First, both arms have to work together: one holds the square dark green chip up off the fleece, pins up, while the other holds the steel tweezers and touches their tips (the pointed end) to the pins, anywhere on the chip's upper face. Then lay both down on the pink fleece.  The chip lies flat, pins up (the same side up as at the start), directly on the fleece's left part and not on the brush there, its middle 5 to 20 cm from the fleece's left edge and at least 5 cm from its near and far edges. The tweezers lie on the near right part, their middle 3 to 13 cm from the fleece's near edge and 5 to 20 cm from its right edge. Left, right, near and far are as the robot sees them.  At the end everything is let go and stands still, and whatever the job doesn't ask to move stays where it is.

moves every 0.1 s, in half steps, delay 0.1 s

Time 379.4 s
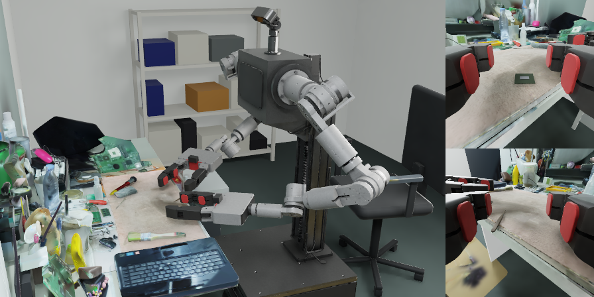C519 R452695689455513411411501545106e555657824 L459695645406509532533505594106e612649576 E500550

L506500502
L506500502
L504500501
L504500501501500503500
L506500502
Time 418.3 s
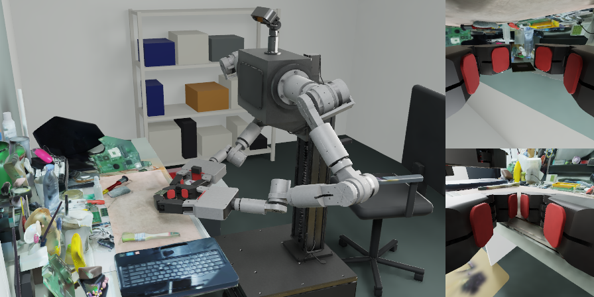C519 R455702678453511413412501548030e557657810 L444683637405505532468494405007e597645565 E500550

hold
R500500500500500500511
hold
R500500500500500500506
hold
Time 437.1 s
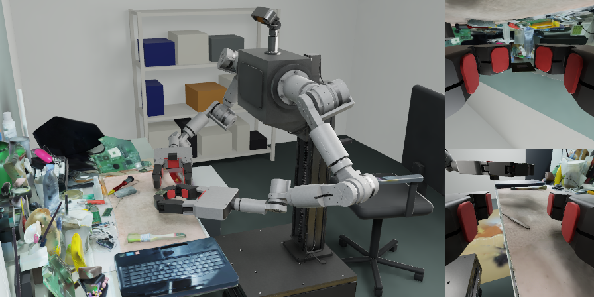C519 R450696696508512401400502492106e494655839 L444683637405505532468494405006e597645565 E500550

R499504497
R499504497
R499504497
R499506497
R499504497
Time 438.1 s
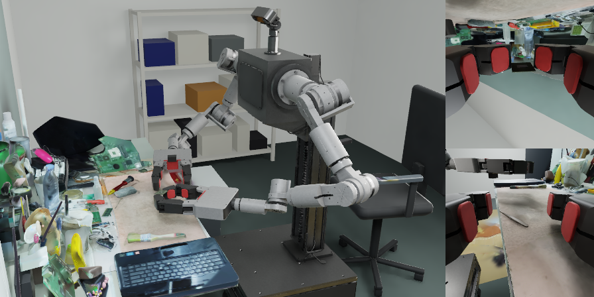C519 R450697695508512401400502492106e494655837 L444683637405505532468494405006e597645565 E500550

R499504497
R498504499
R498506499
R499506497
R501504496
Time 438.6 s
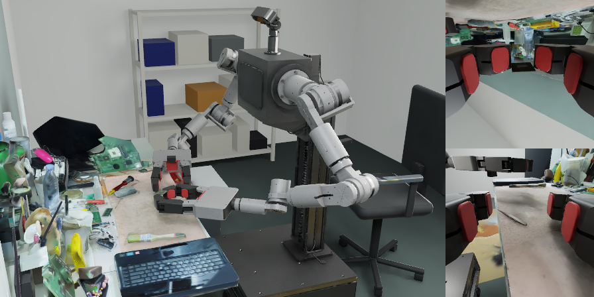C519 R449699694508513401400502492106e493655836 L444683637405505532468494405006e597645565 E500550

R499504497
R499504497
R499504497
R499504497
R499504497
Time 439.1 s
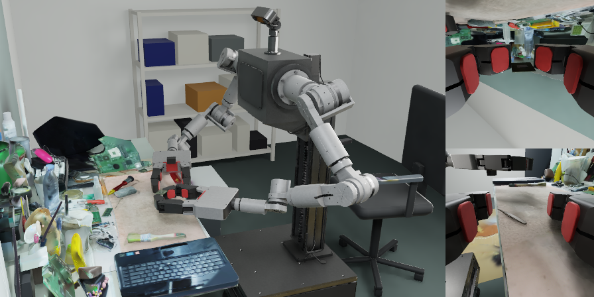C519 R449700694508513401400502492106e493655835 L444683637405505532468494405006e597645565 E500550

R499506497
R500506500
R500504500499498502500
R501504498
R499504497
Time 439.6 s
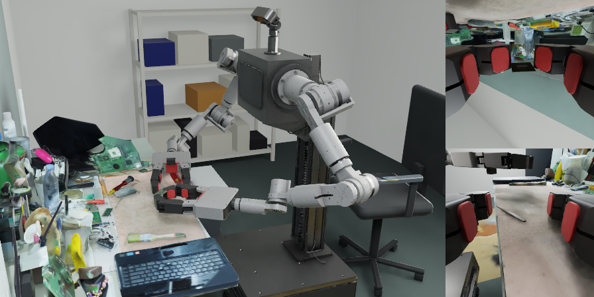C519 R448701693508513401400501492106e492655833 L444683637405505532468494405006e597645565 E500550

R498504499
R500504500
R501504498
R501506498
R500506500
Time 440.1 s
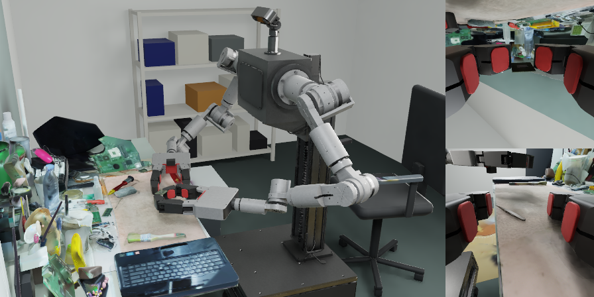C519 R448702693508513401400501492106e492656832 L444683637405505532468494405006e597645565 E500550

R500506500
R500506500
R500506500
R500506500
R500500500
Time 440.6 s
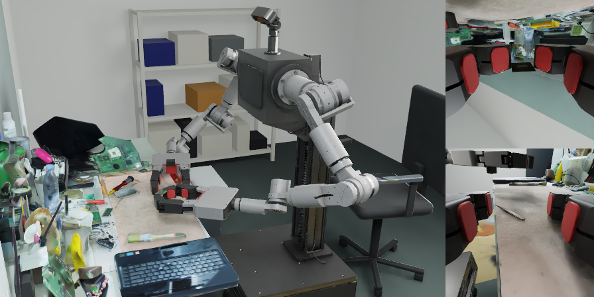C519 R448702693509512401400500491106e491656831 L444683637405505532468494405006e597645565 E500550

hold
hold
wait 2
R501500503
R503498505
R504498506500500500494
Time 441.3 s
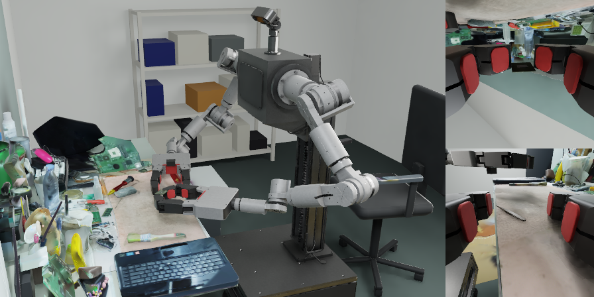C519 R449702693509512401400501491106e491656831 L444683638405505532468494405006e597645565 E500550

R502500507500500500494
R501500504500500500495
R499500502500500500478
R500500500500500500514
hold
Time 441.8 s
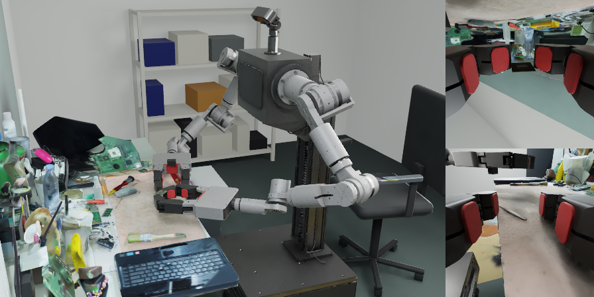C519 R449702693509512401400501491083e492656832 L444683638405505532468494405006e597645565 E500550

R500498500500500500505
R500498500500500500514
hold
R502502501500500500516
R499500502
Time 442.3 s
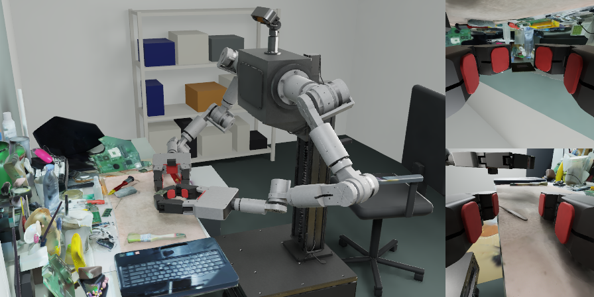C519 R449702693509512401400501491076e492656832 L444683638405505532468494405006e597645565 E500550

R500500500500500500513
hold
R500500500500500500505
R500500500500500500512
hold
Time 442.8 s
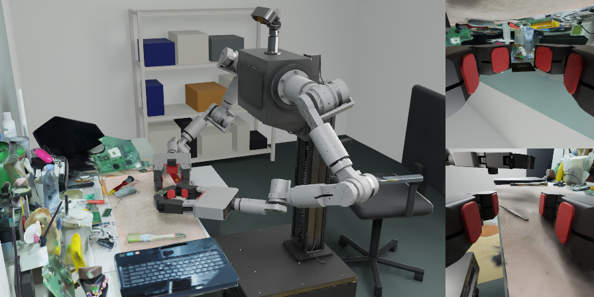C519 R449701693509512401400501491075e492656832 L444683638405505532468494405006e597645565 E500550

R500500500500500500514
hold
hold
R500500500500500500513
hold
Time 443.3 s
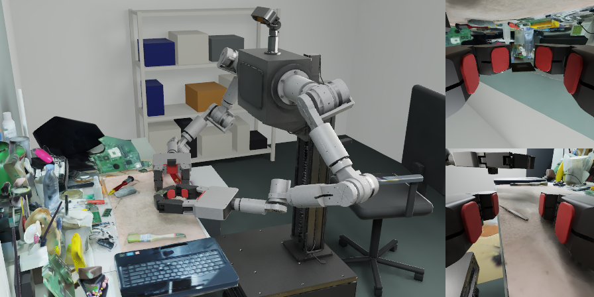C519 R449701693509512401400501491072e492656832 L444683638405505532468494405006e597645565 E500550

R500500500500500500517
hold
R500500500500500500506
R500500500500500500507
hold
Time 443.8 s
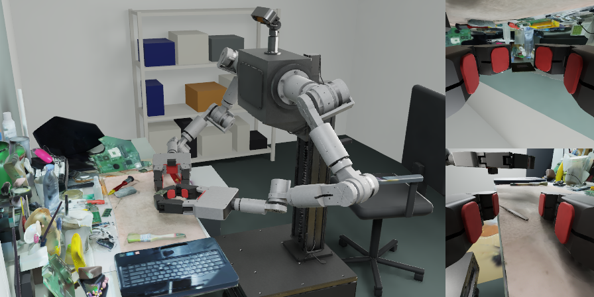C519 R449702693509512401400501491073e492656832 L444683638405505532468494405006e597645565 E500550

R500500500500500500520
hold
R500500500500500500512
hold
hold
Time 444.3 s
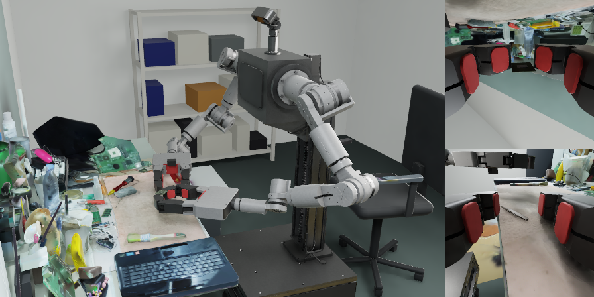C519 R449702693509512401400501491075e492656832 L444683638405505532468494405006e597645565 E500550

R500500500500500500517
hold
R500500500500500500516
hold
R500500500500500500506
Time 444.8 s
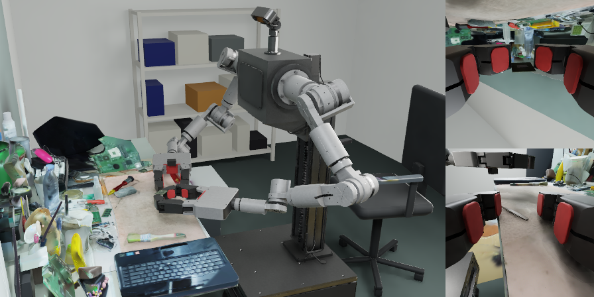C519 R449702693509512401400501491077e492656832 L444683638405505532468494405006e597645565 E500550

R500500500500500500510
hold
R500500500500500500513
hold
R500500500500500500507
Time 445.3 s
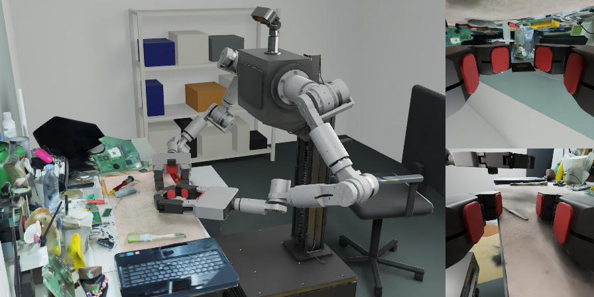C519 R449702693509512401400501491077e492656832 L444683638405505532468494405006e597645565 E500550

R500500500500500500507
hold
R500500500500500500520
R499500502500500500475
R500502500500500500489
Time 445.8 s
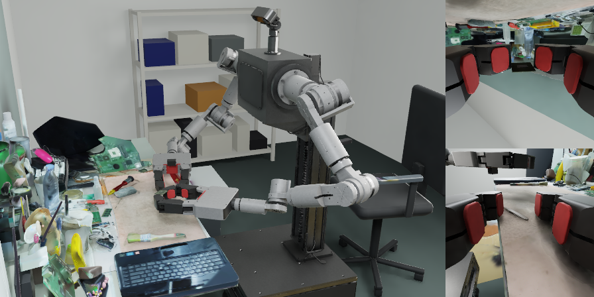C519 R449702693509512401400501491057e492656832 L444683638405505532468494405006e597645565 E500550

R500504500500500500494
R500504500500500500474
R500506500500500500505
R500504500500500500471
R500504500500500500496
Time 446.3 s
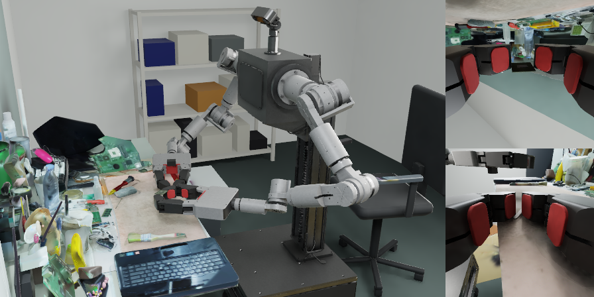C519 R449702694509512401400501491012e492656832 L444683637405505532468494405006e597645565 E500550

R500504500500500500492
hold
R500504500
R500502500
hold
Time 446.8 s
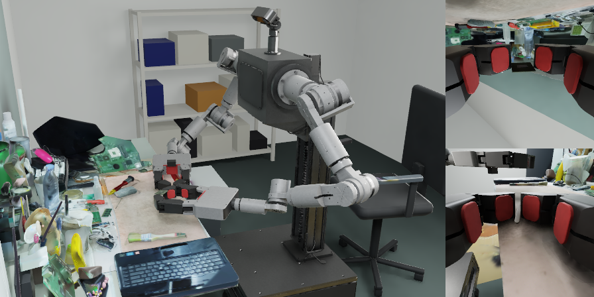C519 R449702693509511401400502491002e492656831 L444683637405505532468494405006e597645565 E500550

R499488502
R500472500
R500468500
R499468502
R499482502
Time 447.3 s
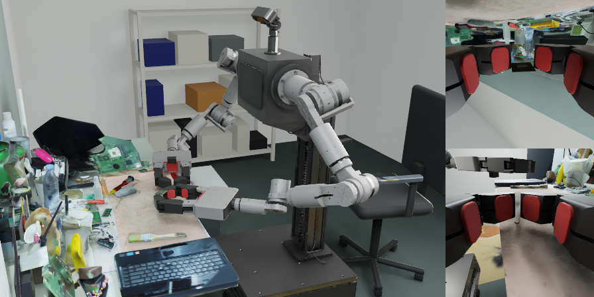C519 R450698693509512401400502491002e492655834 L444683637405505532468494405006e597645565 E500550

R500496500
hold
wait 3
R498464480506500500499
R497432459512500502499
R497418451514498502499
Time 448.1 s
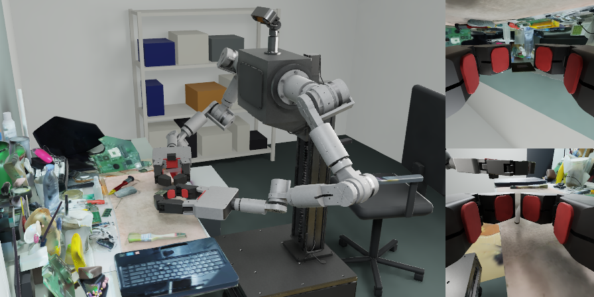C519 R449692691509515402400502491002e491653838 L444683638405505532468494405006e597645565 E500550

R492422453516498503499
R491424451518500504499
R492426447518500504499
R493452458511500504499
R493474470505500504499
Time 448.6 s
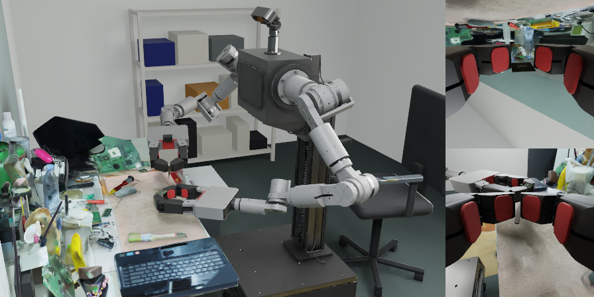C519 R449671677510528405401502490002e475642840 L444683637405505532468494405006e597645565 E500550

R497488476504498501499
R497486476504498499499
R496484473506500500499
R495486475
R497492476504500501499
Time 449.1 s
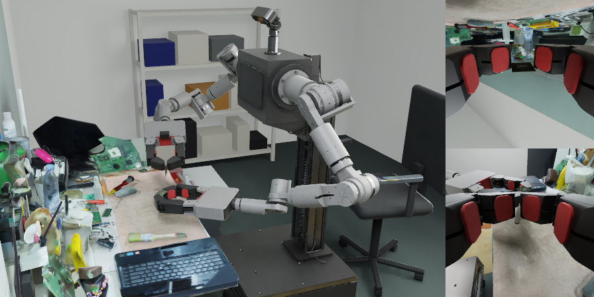C519 R447669671510534406401502490002e467636836 L444683637405505531468494405006e597645565 E500550

R499494472
R497494472504500501499
R497494470
R497494472504498501499
R500496481
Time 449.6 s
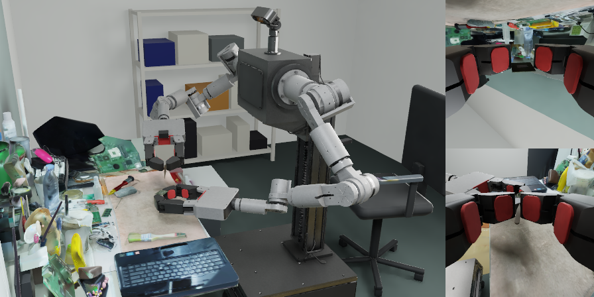C519 R447667664510536407401502490002e462633830 L444683637405505531468494405006e597645565 E500550

R499498479504500501499
R498500474
R499498472502500501499
R500498475502500501499
R499498479504500501499
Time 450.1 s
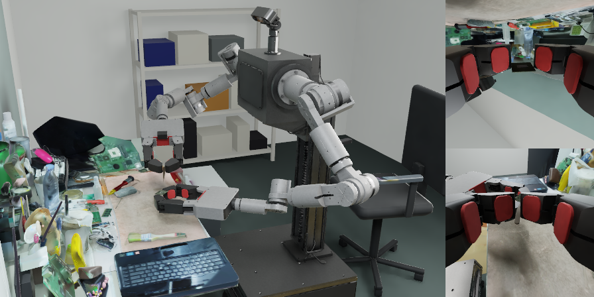C519 R446667658510539408401502489002e458630824 L444683637405505531468494405006e597645565 E500550

R498498480
R499498485e499504477
R501500485503498499499e501506477
R501500485
R501498485
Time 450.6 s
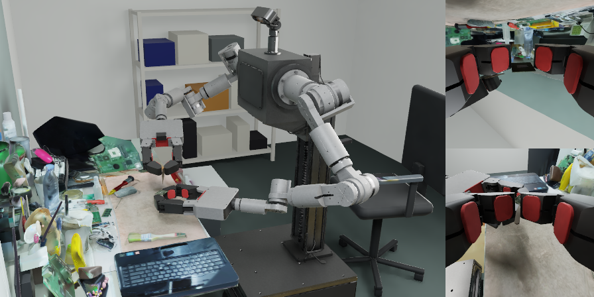C519 R446667653511541410401502489002e457629818 L444683637405505531468494405006e597645565 E500550

R500500487
R499500489502500501499
R499500489
R499498489
R501500492
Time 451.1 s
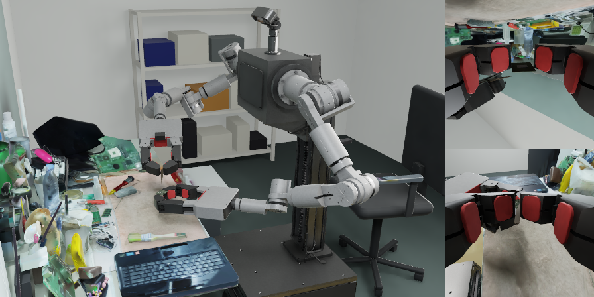C519 R445666650511542410401502489002e456628815 L444683637405505531468494405006e597645565 E500550

R500500494e504510487
R500500494502500501499e505510485
R500500494
R502500494
R500500494
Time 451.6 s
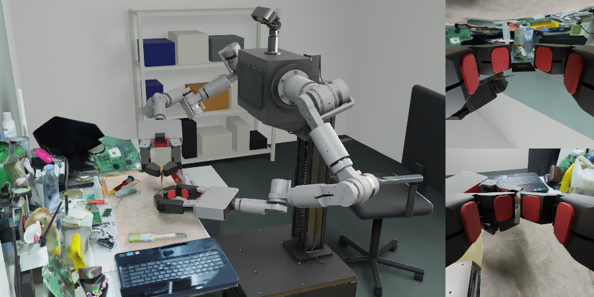C519 R445667649511543410401501489002e456629812 L444683637405505531468494405006e597645565 E500550

R500500494
R499500496
R499500496
R499500496503500499499
R500500494e505508485
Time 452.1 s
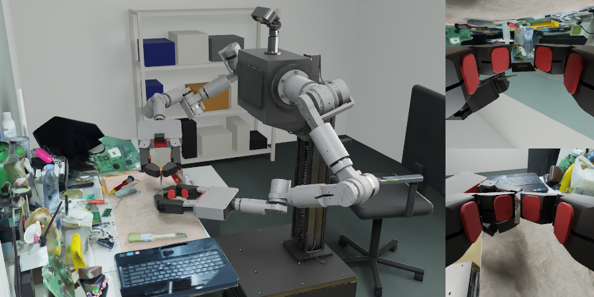C519 R445667648511543410401502489002e456629811 L444683637405505531468494405006e597645565 E500550

R500498494e509514486
R502502494
R501500496
hold
hold
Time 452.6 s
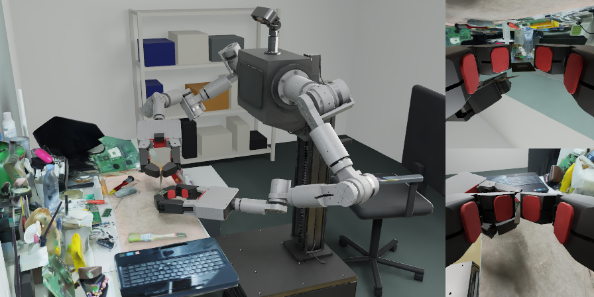C519 R445666646511544411401502489002e457630808 L444683637405505531468494405006e597645565 E500550

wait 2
R501504496
R501506492
R501506492
R501506492
R500504494
R500504494
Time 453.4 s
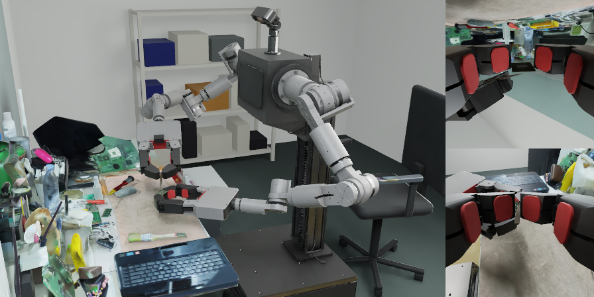C519 R445668645511544411401502489002e457630807 L444683637405505531468494405006e597645565 E500550

R502504494
R501504496
R499504496501500503499e508512488
R499504496e508512488
R501504496
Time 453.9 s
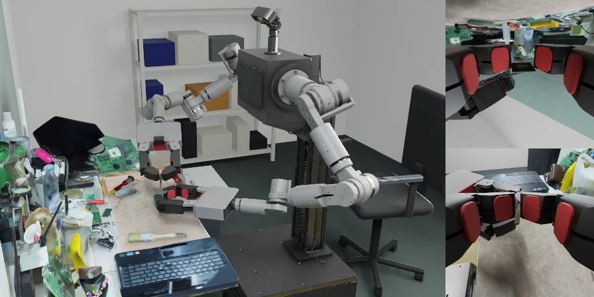C519 R445669643510544411401501489002e458632805 L444683637405505531468494405006e597645565 E500550

hold
R500504500
R500504500
R500506500
R501504498
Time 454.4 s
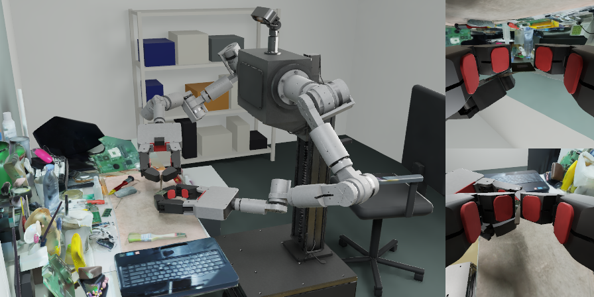C519 R445670643510545411401501489002e459632804 L444683637405505531468494405006e597645565 E500550

R501504498
R500506500
R500506500e508512494
R500504500e509512492
hold
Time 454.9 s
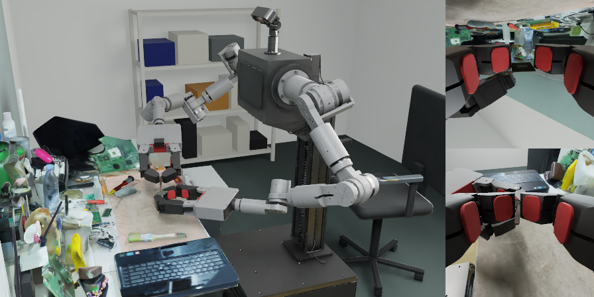C519 R445671643510544411401501489002e460634804 L444684637405505531468494405006e597645565 E500550

hold
hold
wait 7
R500486506
R499472510499498497499
R495462528
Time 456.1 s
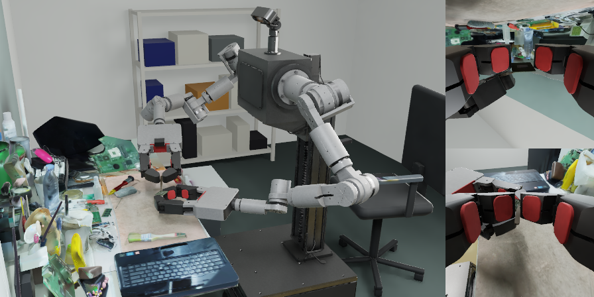C519 R446669643511544411401502488002e460634804 L444684637405506531468494405006e597645565 E500550

R495458542496500499499
R491460554496502501499
R489458558494500500499
R493476535
R496494511
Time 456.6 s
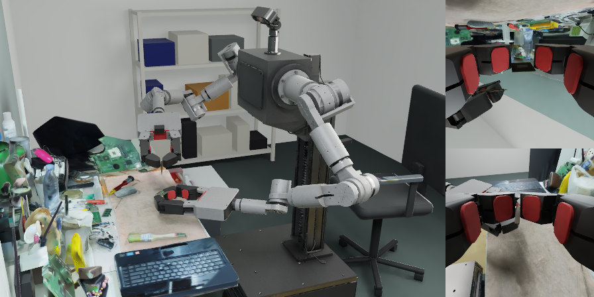C519 R444658654512540409401502488002e459633813 L444684637405506531468494405006e597645565 E500550

hold
hold
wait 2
R502500501e502502501
R508500502495500496499e513516506
R517498506489500494499e527534513
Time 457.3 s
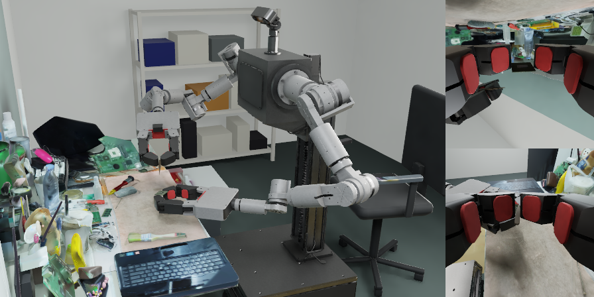C519 R443659656511540409401502488002e461635816 L444684637405506532468494405006e597645565 E500550

R522498511484500493499e544550519
R517498520479502493499e559560526
R509502530477506493499e576568531
R498508544475510492499e589568535
R486516556475516492499e603564540
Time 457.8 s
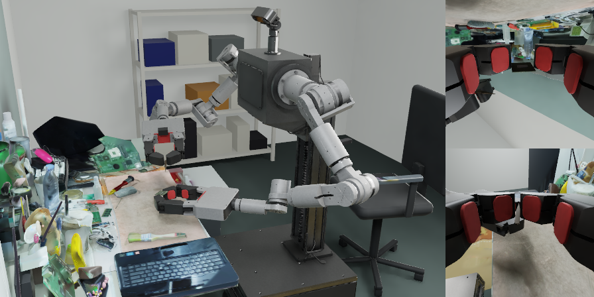C519 R448659661512524403401505489002e475648821 L444684637405506531468494405006e597645565 E500550

R472530573479522493499e616558544
R461544588482526496499e624548547
R457560604486530498499e627534548
R455574618492534498499e631520549
R458584629500534500499e628508546
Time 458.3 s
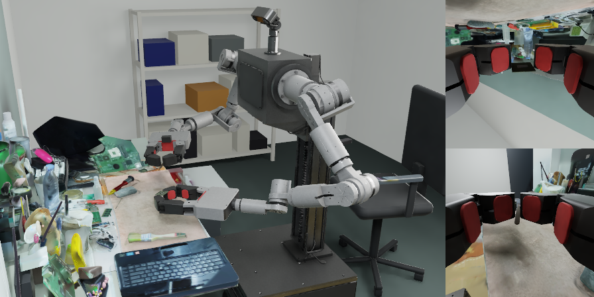C519 R439669682490507401401508510002e505660833 L444684637405506531468494405006e597645565 E500550

R466590634504532501499e619496541
R476588631508530502499e608486537
R485582621510526501499e594480533
R490568606510522501499e575480527
R494552582510516501499e555482518
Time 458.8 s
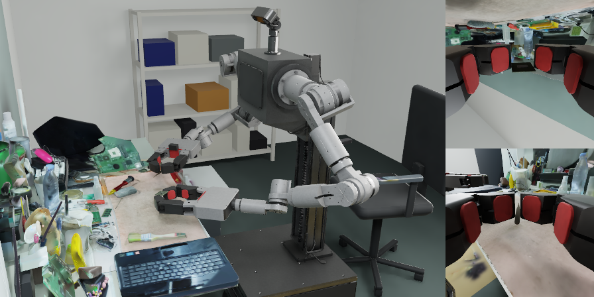C519 R432690715464512407407504536002e532658843 L444684637405506531468494405006e597645565 E500550

R499532548506510500499e532488511
R500512519e513496504
R501502504
hold
hold
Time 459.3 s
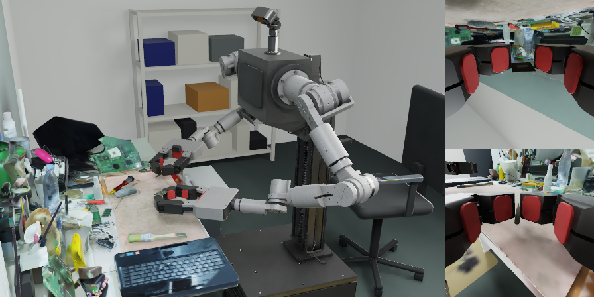C519 R431696725458515411410502543002e539656845 L444684637405506532468494405006e597645565 E500550

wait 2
R500512500
R500524500
R500528500
R499516502
R499512502
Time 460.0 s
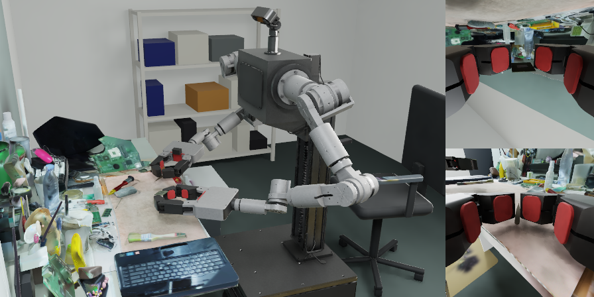C519 R432700724458515410409502542002e538657843 L444684637405506532468494405006e597645565 E500550

R500516500
R501510498499498502540
R500504500499498502540
R497500501500500500540
R497500501500500500540
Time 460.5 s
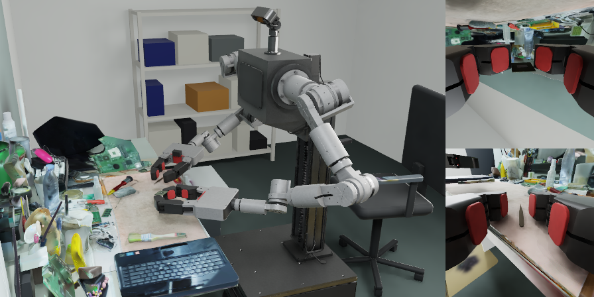C519 R432702724459514410409501541043e537658842 L444684637405506532468494405006e597645565 E500550

R500500500500500500540
R502500501500500500533
R500500500500500500534
R500500500500500500511
hold
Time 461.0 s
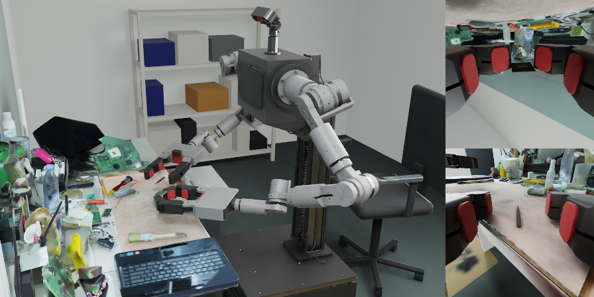C519 R432701724459514410409501542106e538657842 L444684637405506532468494405006e597645565 E500550

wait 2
R504480508
R507458517
R514438528503500497500
R517432537508500496500
R521426545509500497500
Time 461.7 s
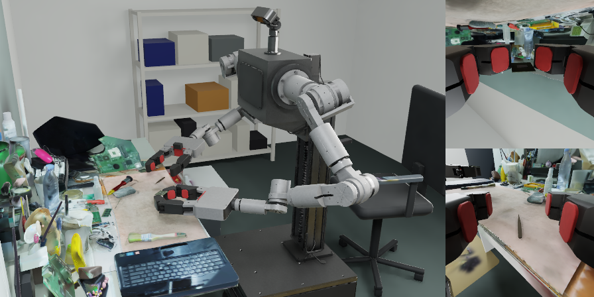C519 R434691728459515410409502542106e540653849 L444684637405506532468494405006e597645565 E500550

R522426547509500497500
R522424547509500497500
R522424547512500495500
R514458528507500498500
R504492508
